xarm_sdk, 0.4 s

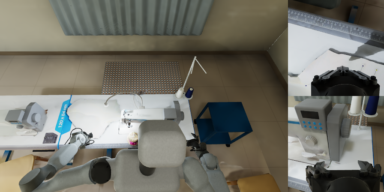R 286 -334 177, 76 21 -62, 26 -96 -1, 89. L 341 447 44, 40 -7 -91, -22 96 -17, 2. Camera -116 31 1414, 53 -3 -85, -2 -100 2
right.set_servo_cartesian([285.9, -334.0, 176.7, -179.3, -51.8, 14.7])
right.set_gripper_position(850)
left.set_servo_cartesian([340.6, 447.0, 44.0, -169.1, 21.7, -162.8])
left.set_gripper_position(16)

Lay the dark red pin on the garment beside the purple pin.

left.set_servo_cartesian([338.6, 455.9, 34.6, -175.0, 24.9, -171.5])
left.set_gripper_position(0)
